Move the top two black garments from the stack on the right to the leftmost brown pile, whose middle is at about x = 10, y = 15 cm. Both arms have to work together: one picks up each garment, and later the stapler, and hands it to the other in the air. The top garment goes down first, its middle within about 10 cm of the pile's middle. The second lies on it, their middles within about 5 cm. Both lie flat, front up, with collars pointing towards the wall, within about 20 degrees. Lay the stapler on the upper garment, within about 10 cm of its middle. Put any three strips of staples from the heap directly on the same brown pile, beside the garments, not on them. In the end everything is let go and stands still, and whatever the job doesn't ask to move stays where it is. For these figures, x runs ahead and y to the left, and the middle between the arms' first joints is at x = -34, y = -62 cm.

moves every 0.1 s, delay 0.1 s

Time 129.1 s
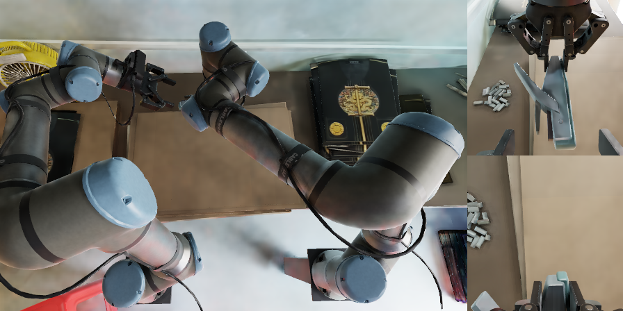C570 R484711372500600500501500400028 L450700374577564501501500400079

L529525499
L528524499
L522518500
L511509500
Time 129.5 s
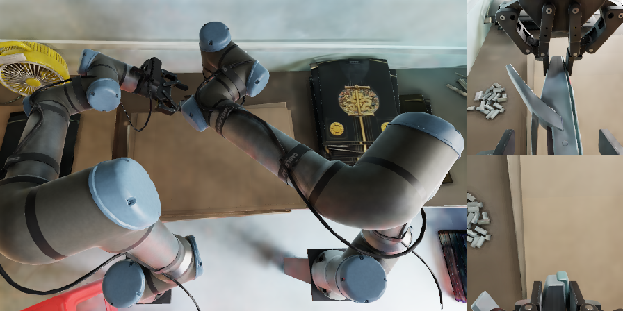C570 R484711372500600500501500400028 L459708374577564501501500400079

L505504499
hold
hold
L500501499500500500460
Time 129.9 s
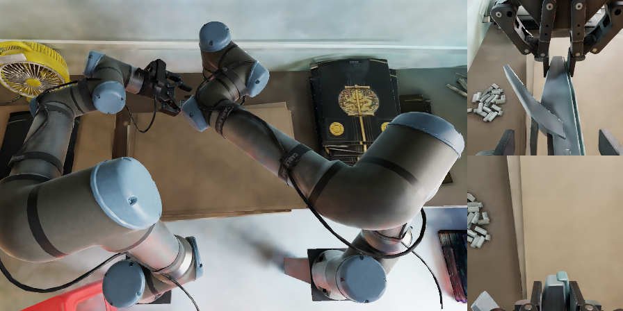C570 R484711372500600500501500400028 L461709374577564500501500400079

L500501499500500500460
L500500500500500500460
L500499500500500500460
L500499500500500500460
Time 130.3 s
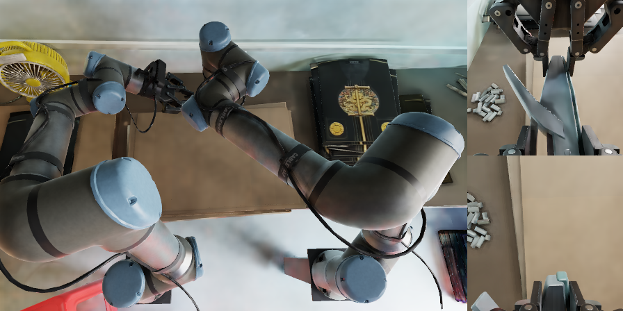C570 R484711372500600500501500400028 L461710374577564500501500400051

L500500500500500500460
L500500500500500500460
hold
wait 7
R500500501500500500520
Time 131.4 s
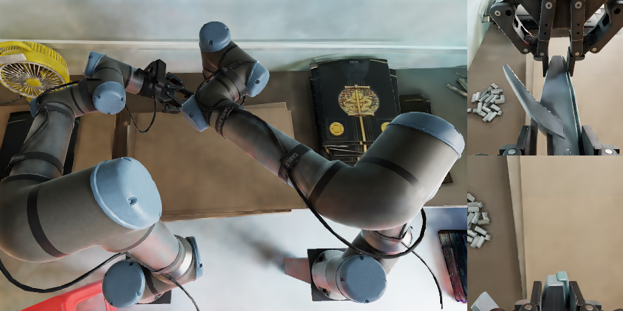C570 R484711372500600500501500400028 L461709374577564500501500400051

R500500501500500500520
R502495500500500500520
R505491499500500500515
R514478498 L493500499
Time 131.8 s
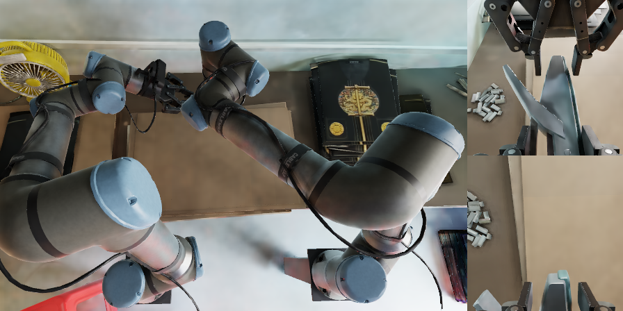C570 R484710372500600500501500400047 L461709374577564500501499400051

R523469498 L487500497
R541465496 L469501493
R552468493 L457501489
R565475490 L440502485
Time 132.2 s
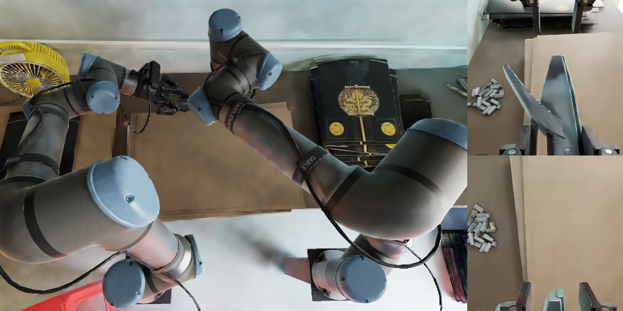C570 R493700371500600501501501400048 L455710372577564500501499400051

R570480490 L434502483
R575483489 L429502483
R574483489 L429502483
R574483488 L429502483
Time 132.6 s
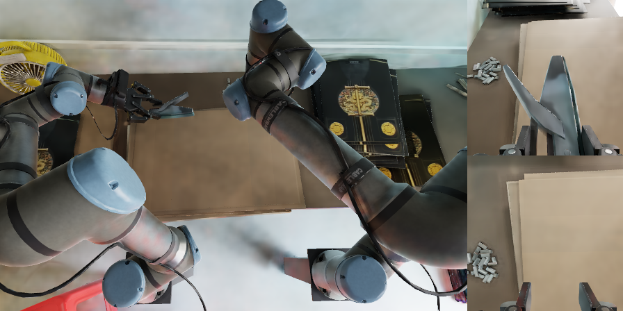C570 R517692368500600501501501400048 L431710365577564500501500400051

R574484489 L429503483
R568485489 L430503482
R562487490 L429504482
R543491492 L429503482
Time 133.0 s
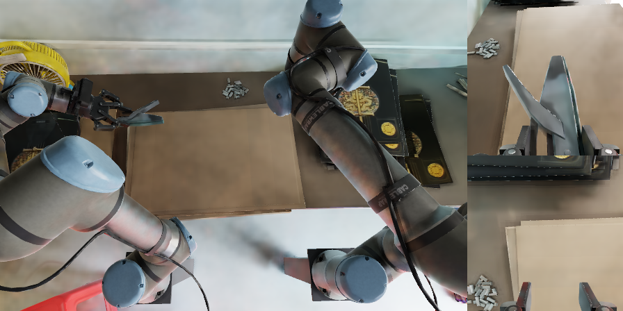C570 R542686365500600501501501400048 L406711358577564500501500400051

R531494495 L429503483
R514498497 L430503483
R508500498 L429504482
R503501499 L429504482
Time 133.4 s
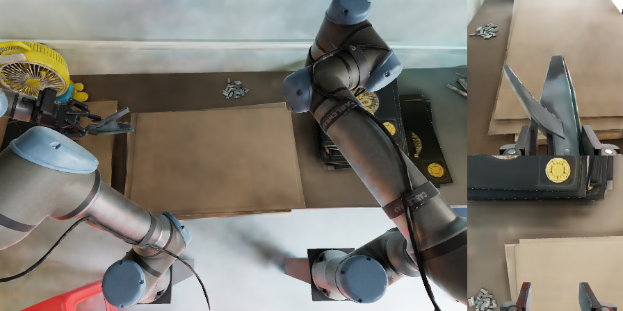C570 R551683363500600501501501400048 L380712352577564500501500400051

R503501499 L429504482
R503501499 L430503482
L430503482
L430504482
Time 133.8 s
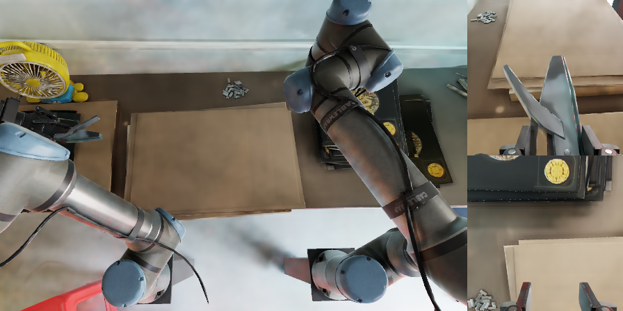C570 R552684363500600500501500400048 L355713345577564500501500400051

L431505482
L435508483
L439511485
L446517488
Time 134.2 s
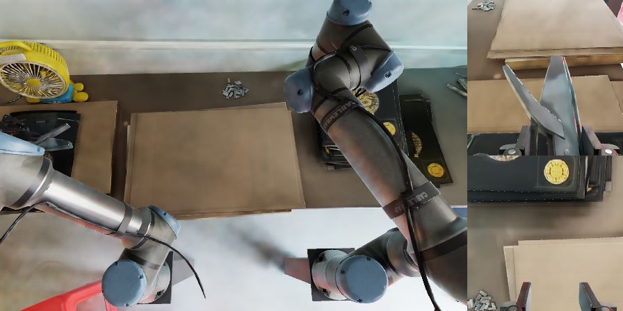C570 R552684363500600500501500400048 L330715338577564500501500400051

L451520490
L461527492
L466531494
L474535497
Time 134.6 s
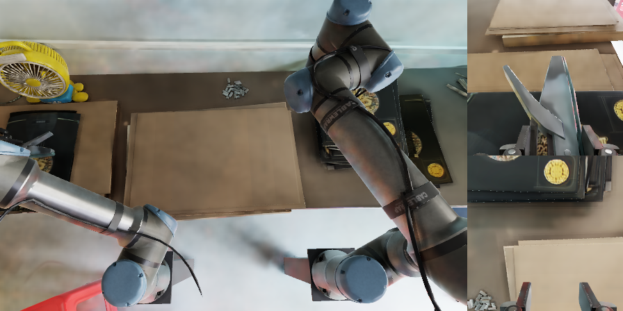C570 R552684363500600500501500400048 L314722335577564500501500400051

L478536499
L485533499
L489529499
L493521499
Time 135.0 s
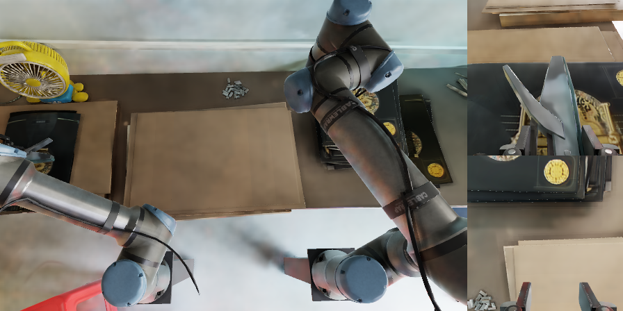C570 R552684363500600500501500400048 L307734334577564500501500400051

L496516500
L498509499
L499507500
L500504499
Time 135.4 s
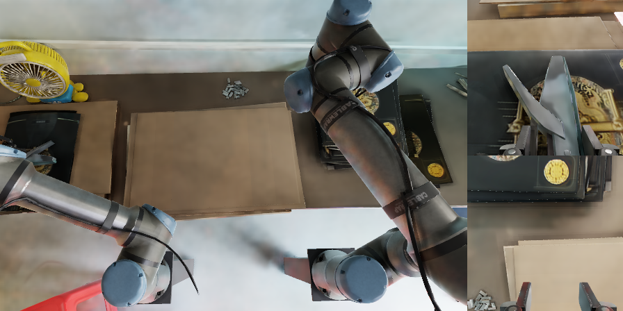C570 R552684363500600500501500400048 L305739334577564500501500400051

L500503499
hold
hold
hold
L500501500500500500522
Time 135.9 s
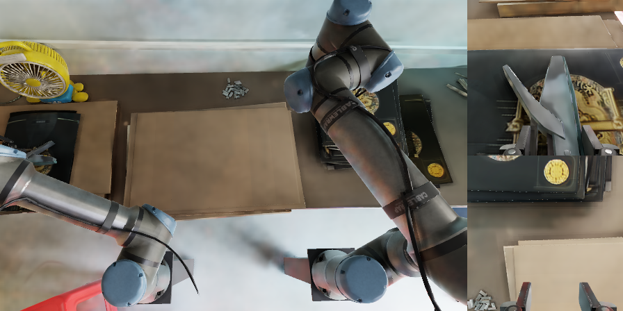C570 R552684363500600500501500400048 L305740334577564500501500400051

L500501500500500500522
L499496500500500500522
L498491500500500500515
L497478501501501501500
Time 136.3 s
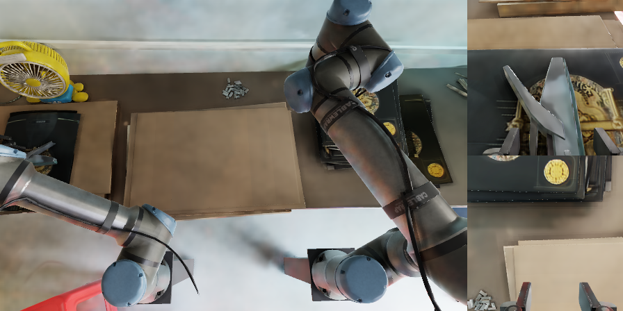C570 R552684363500600500501500400048 L305739334577564500501500400072

L497468502
L506461506503503503500
L515462509504505505500
L534471513506508507500
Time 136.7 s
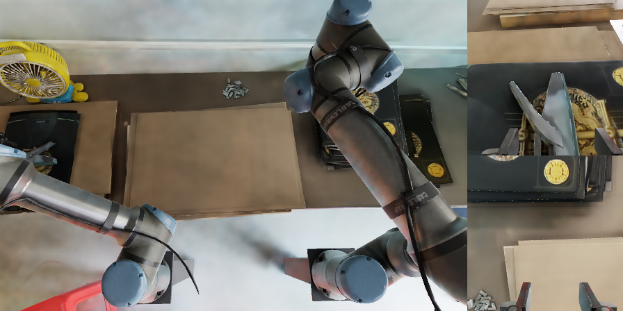C570 R552684363500600500501500400048 L306729335576565500499502400073

L545479516507510509500
L559489519508512510500
L564492521510514512500
L570495522510514512500
